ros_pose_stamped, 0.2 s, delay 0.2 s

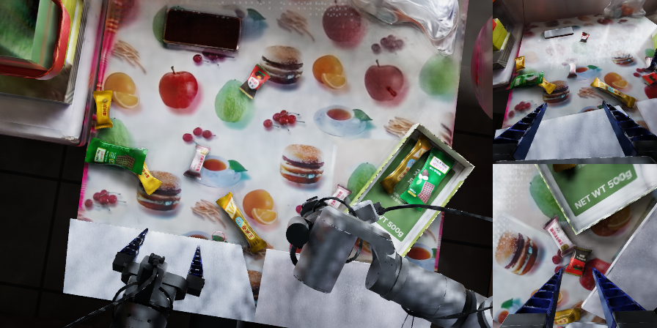R 304 -59 43, 10 -14 -98, -85 -53 -1, 55. L 234 233 120, 79 -10 -60, -15 -99 -3, 103. Camera 363 105 1084, 4 1 -100, 15 -99 0
right_pose: {position: {x: 0.3039, y: -0.0590, z: 0.0433}, orientation: {x: 0.870, y: -0.485, z: 0.079, w: 0.039}}
right_gripper: {position: 0.0548}
left_pose: {position: {x: 0.2339, y: 0.2327, z: 0.1203}, orientation: {x: 0.892, y: -0.076, z: 0.446, w: 0.021}}
left_gripper: {position: 0.1034}

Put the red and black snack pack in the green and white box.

right_pose: {position: {x: 0.3029, y: -0.0617, z: 0.0170}, orientation: {x: 0.870, y: -0.486, z: 0.074, w: 0.039}}
right_gripper: {position: 0.0494}
